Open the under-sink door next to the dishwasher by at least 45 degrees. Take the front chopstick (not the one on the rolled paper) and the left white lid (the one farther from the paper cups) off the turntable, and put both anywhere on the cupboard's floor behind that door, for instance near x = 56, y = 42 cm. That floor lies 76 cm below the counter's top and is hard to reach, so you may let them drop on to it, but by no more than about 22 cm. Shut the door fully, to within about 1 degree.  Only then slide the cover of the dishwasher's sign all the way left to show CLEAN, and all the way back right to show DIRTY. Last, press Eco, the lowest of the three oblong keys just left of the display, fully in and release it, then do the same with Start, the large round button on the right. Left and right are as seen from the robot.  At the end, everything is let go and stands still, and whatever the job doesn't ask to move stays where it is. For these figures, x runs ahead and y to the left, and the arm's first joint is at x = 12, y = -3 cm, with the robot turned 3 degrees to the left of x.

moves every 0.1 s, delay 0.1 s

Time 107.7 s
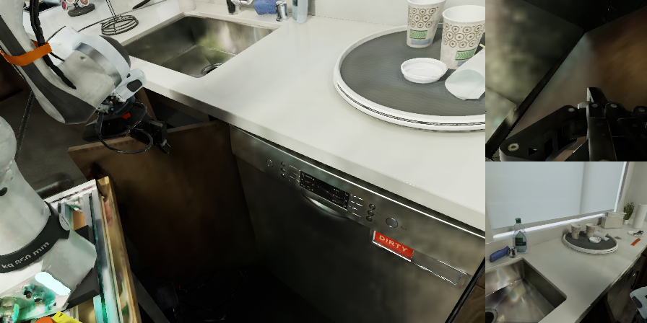C543 R423633412533594505412528539000e397473357

R503499506
R502499506
R501500504
hold
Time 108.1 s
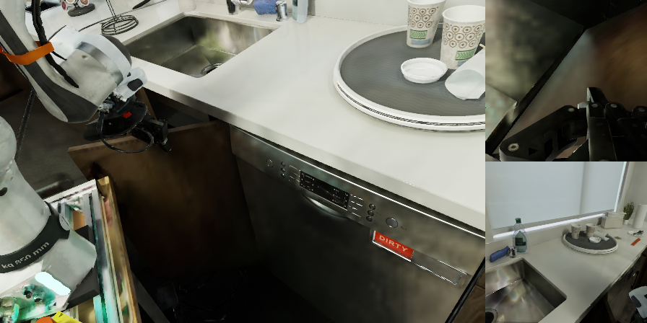C543 R424633413533594506413528540000e397473357

hold
hold
R502500498
R502499499
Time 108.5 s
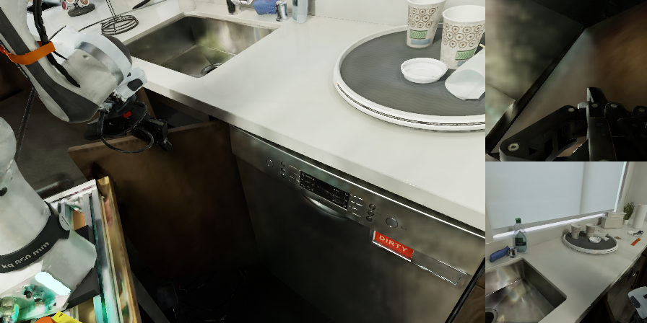C543 R424633413533594506413528540000e397474358

R501499499
hold
R499499506
R499499513
R499500517
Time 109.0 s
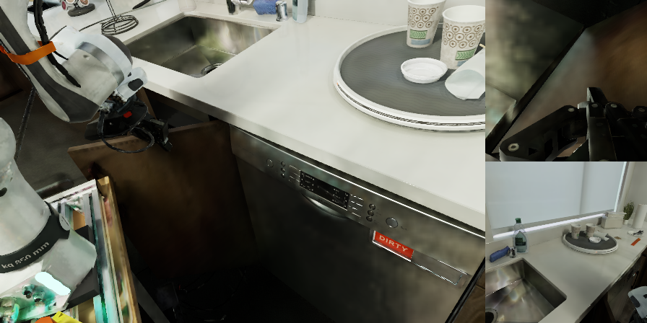C543 R424633414533594506413528540000e397474358

R499501518500501500500
R499503516500502500500
R498504515500502499500
R498504516501503498500
